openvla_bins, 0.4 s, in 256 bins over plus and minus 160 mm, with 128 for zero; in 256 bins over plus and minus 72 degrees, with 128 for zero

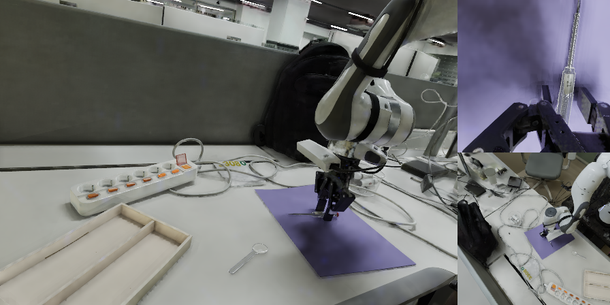R 248 156 701, -18 92 33, -21 -37 91, 36. Camera 366, 18 -92 -36

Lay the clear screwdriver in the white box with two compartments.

128 128 128 128 128 128 104
